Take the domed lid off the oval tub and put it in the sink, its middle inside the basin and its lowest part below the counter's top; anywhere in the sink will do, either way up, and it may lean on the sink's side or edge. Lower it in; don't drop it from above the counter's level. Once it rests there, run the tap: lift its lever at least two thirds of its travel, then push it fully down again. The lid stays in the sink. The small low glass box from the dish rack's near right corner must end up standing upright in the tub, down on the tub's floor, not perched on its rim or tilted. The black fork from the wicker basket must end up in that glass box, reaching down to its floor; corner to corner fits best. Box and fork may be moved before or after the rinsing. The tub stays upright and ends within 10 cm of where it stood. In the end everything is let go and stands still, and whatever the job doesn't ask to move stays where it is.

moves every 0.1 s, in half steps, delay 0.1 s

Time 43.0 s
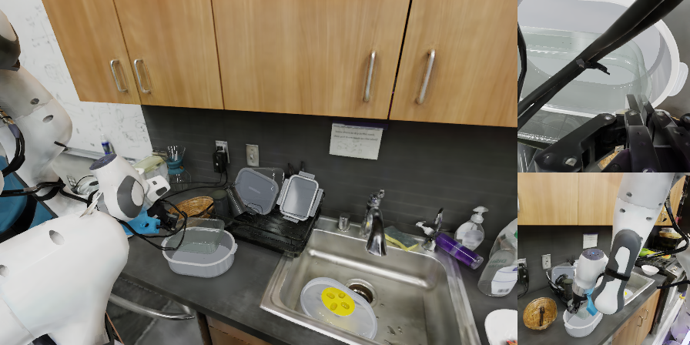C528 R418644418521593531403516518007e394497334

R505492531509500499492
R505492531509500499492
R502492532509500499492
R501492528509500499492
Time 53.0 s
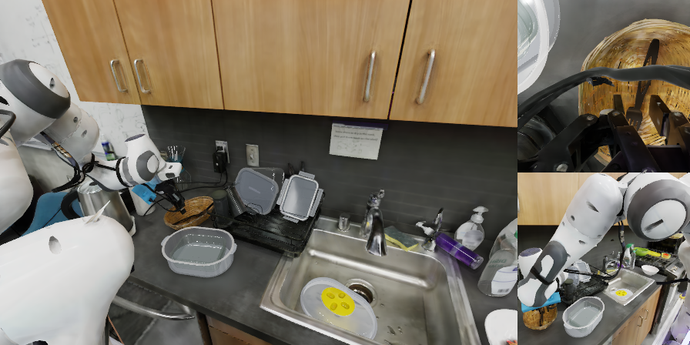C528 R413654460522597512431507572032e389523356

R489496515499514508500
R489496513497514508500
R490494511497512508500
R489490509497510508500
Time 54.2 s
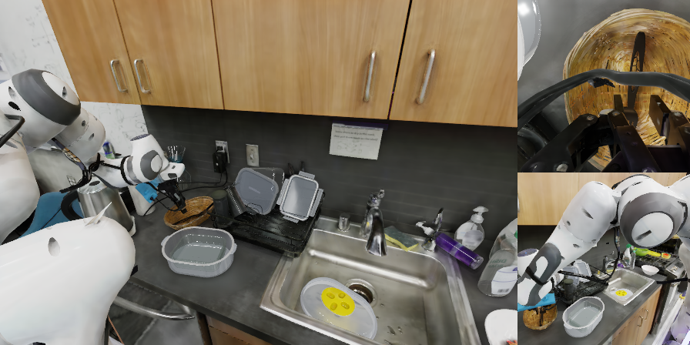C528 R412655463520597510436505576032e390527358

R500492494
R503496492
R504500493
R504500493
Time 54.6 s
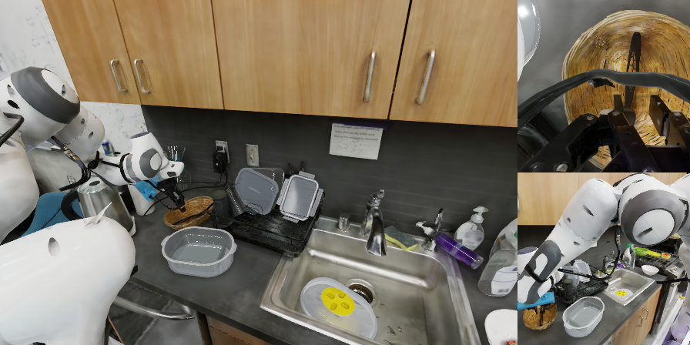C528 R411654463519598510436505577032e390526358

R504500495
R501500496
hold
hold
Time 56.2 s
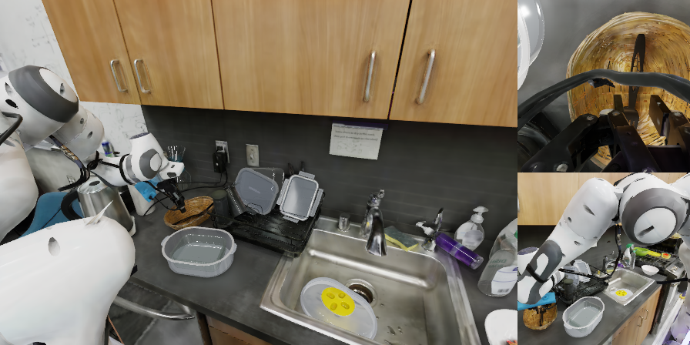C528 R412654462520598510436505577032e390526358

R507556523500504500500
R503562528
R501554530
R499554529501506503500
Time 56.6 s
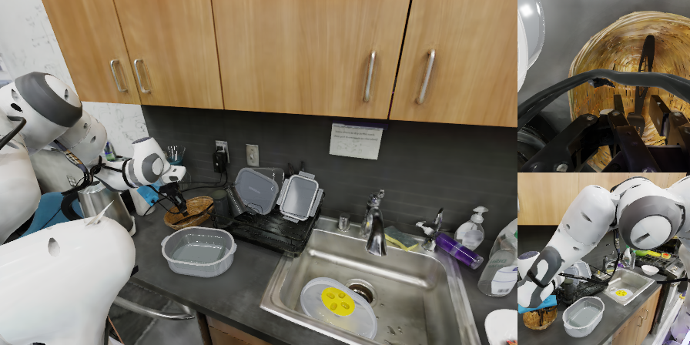C528 R414660462521597509436507576032e390530360

R496550526503506503500
R494548525503506505500
R492540523503504505500
R495538522501504504500
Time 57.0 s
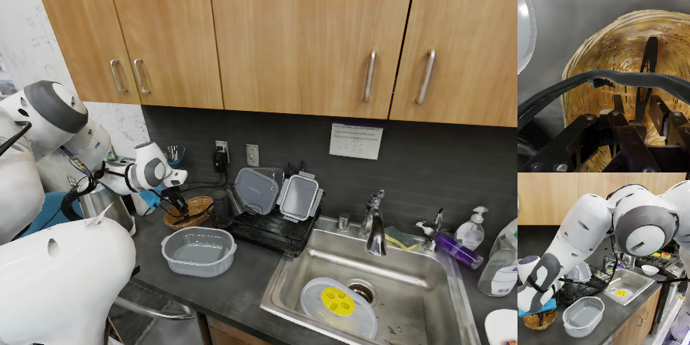C528 R414664463521597509436507577032e390532361

R495538522501504504500
R493538521501504504500
R494540519501504503500
R494538519503504503500
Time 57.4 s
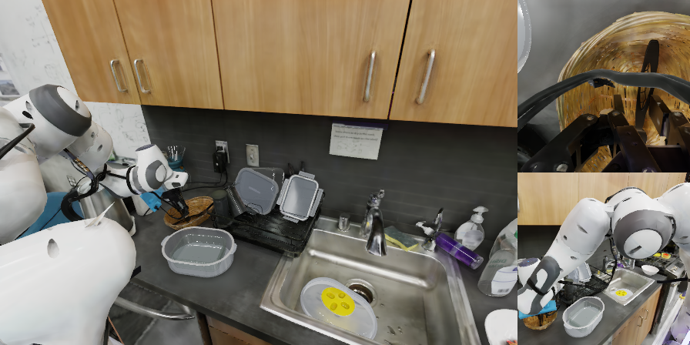C528 R414666463521597509436507577032e390534362

R494534519503506503500
R494528519503506505500
R494524519501506504500
R496522520501506504500
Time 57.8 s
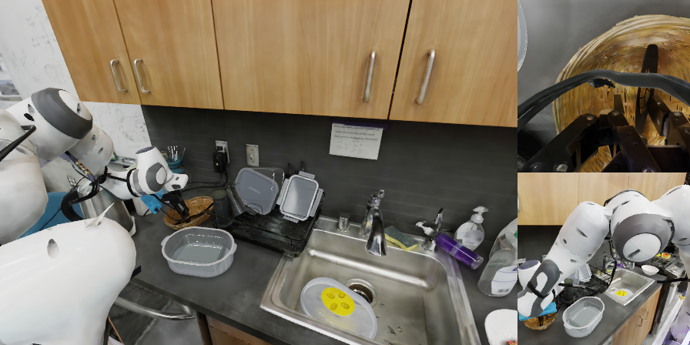C528 R414668463521597509436507577032e391536363

R496522518501504504468
R497520516501504504468
R496516511499502502471
R496508507500502500480
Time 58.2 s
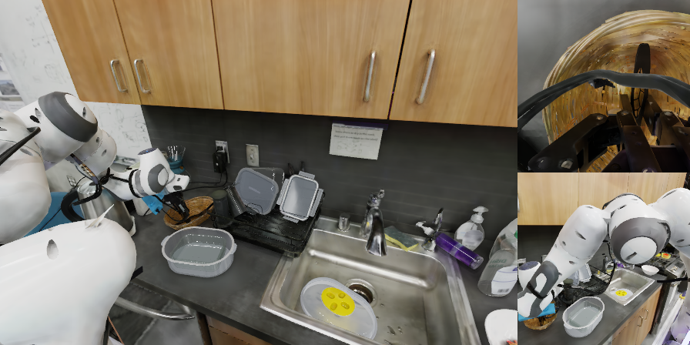C528 R414670465520598510438505578014e391537364

R496504501500500500485
R496502494498500499485
R496502492497500501485
R496502492
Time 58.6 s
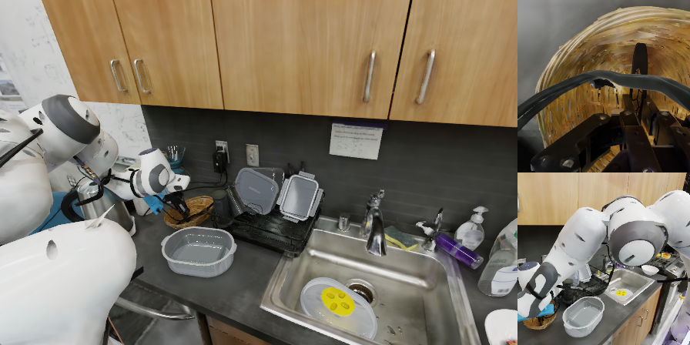C528 R413670466520598510438504578014e392538364

R498502493
R498502493
R498502493
R498502493
R498502493
R498502493
R500502494
R499474491
R497446489
R497420478498492499490
R499396470498486499490
R506390451496472499490
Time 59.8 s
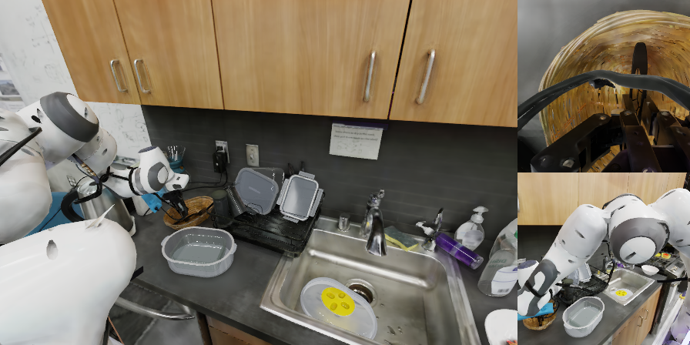C528 R411667465518598509437505578014e392534363

R514392433494460498490
R521406418492452497490
R523416411494446498490
R521426412496444501490
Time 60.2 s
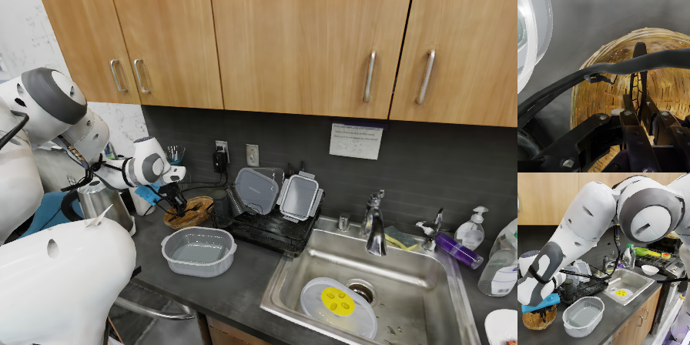C528 R411657457516599506424508564014e393523358

R519430411497442501490
R522434415497442501490
R525436418497440501490
R531440424497440503490
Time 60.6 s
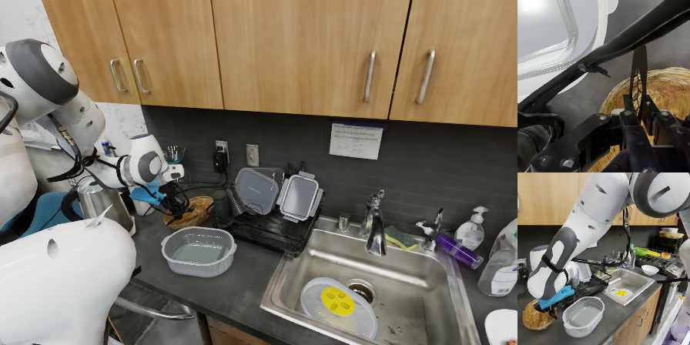C528 R413651445513599505410510542014e397512353

R537444428499442504490
R543450432499442504490
R547454433499442504490
R550460437499442502490
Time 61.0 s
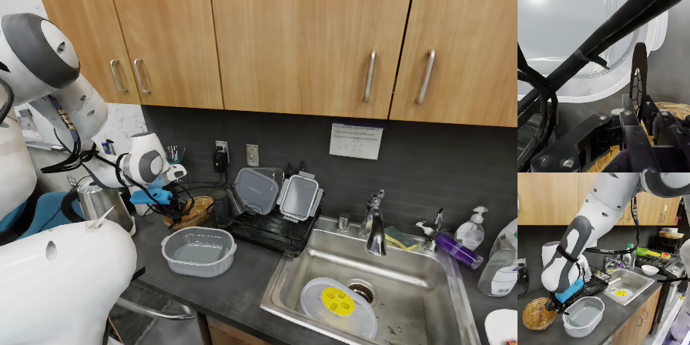C528 R417648435509600502402509516014e404504349

R554464440501442503490
R557470441501440503490
R559472442501440504490
R565476444501442503490
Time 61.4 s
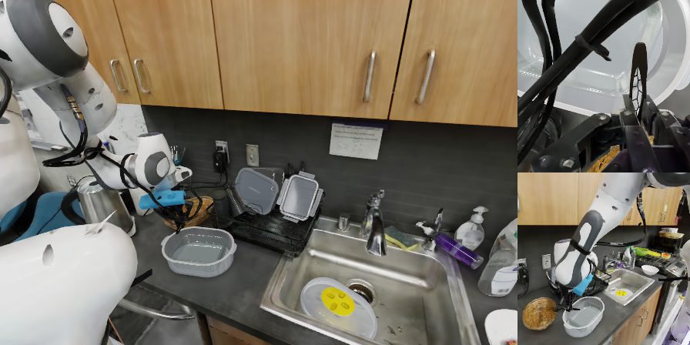C528 R423647426506600500401506488014e411498346

R568478447501442503490
R569480449501442503490
R567482451501442503490
R551480466504456501490
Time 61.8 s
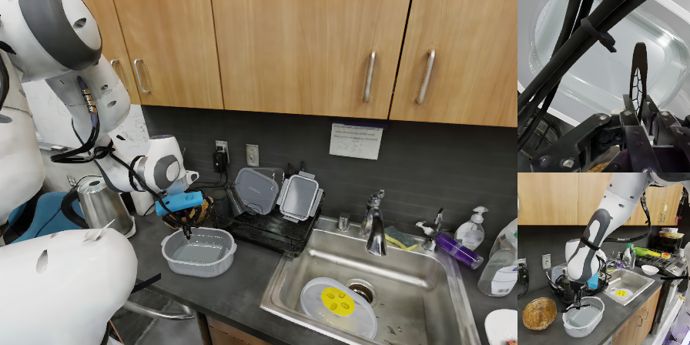C528 R431648418503600496407502463014e418496345

R548482470504460499490
R542482474504462499490
R540482475504464499490
R536482480507470498490
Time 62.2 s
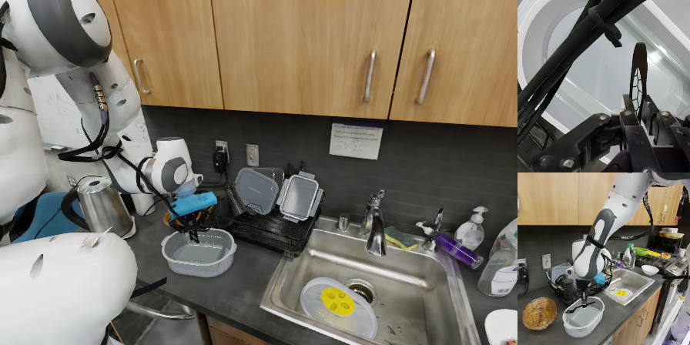C528 R436649414502600494415499448014e422494344

R535480484507474498490
R532480487507478498490
R529480489507478498490
R531482489507480498490
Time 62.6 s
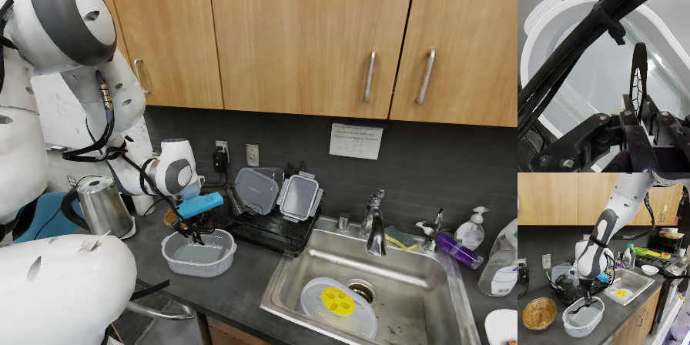C528 R439649411502600493420497440014e424494344

R532482487507480498490
R532482487507480498490
R526480492508484496490
R522478497509488497490
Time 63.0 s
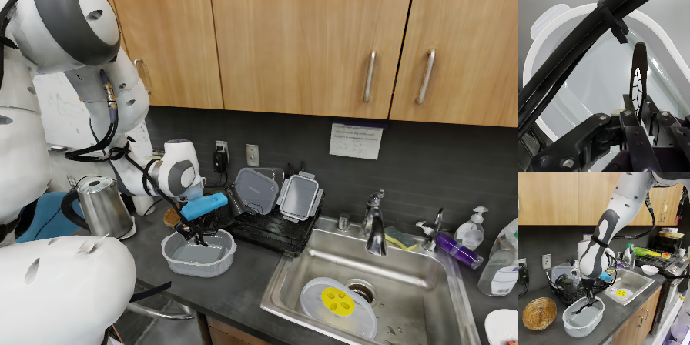C528 R442649409502600492424496435014e426494343

R517478499509490497490
R515478501509492497490
R516480501509492497490
R516480501509494497490
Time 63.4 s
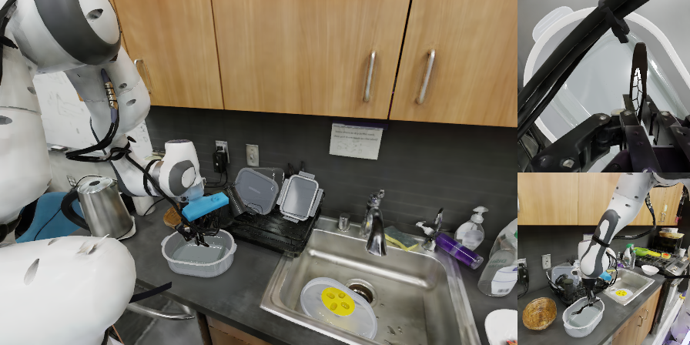C528 R442649409502600492426497433014e426493343

R515482501507494498490
R509486499505496497490
R504490499
R503498499
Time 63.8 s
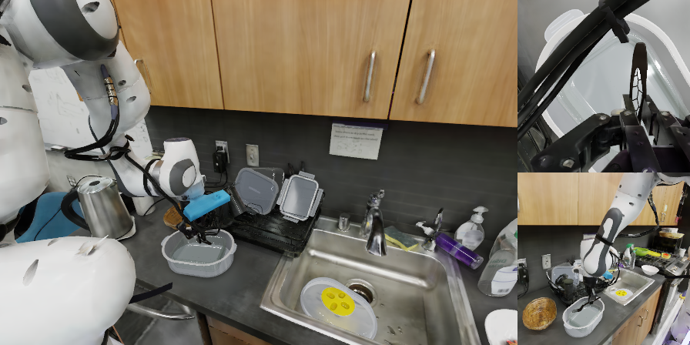C528 R443646409503600496427500431014e427492341

hold
R502504501
R501504503
R501504504
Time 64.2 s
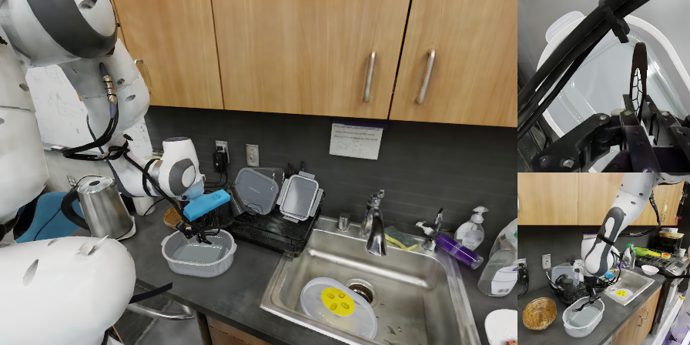C528 R444646409504600496427500431014e427491340

R499504504
R499504504
R499504504
R499504504
R499504502
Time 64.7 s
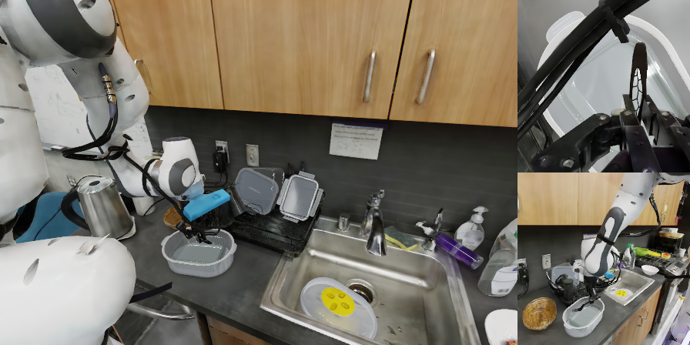C528 R444646409504600496428500431014e427491340

R501504503
R501504503
R501532503500504500490
R499556504
R499558504
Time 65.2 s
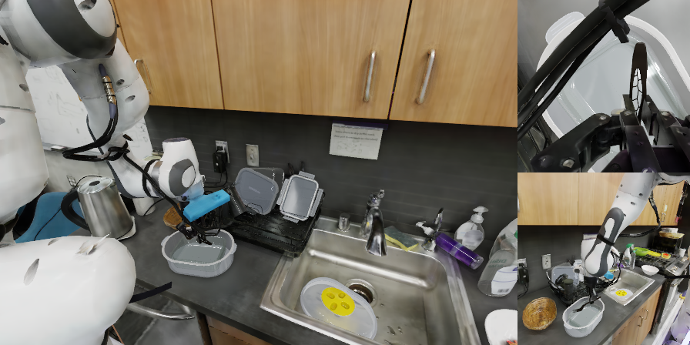C528 R444648408505600496428501431014e427492342

R496564505
R495560509501506504490
R494550511501506504490
R496544511501506504490
